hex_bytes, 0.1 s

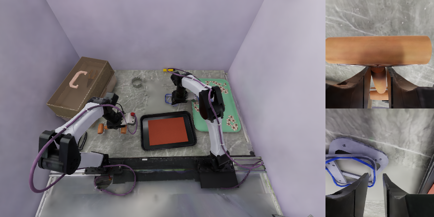R 95 834 540, 1 100 1, -2 1 -100, 26. L -247 771 331, 26 97 1, 6 -1 -100, 23. Camera 862, 2 86 50, 100 -2 0

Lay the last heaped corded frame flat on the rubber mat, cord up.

802806813800800800B57800800800800800800FFF
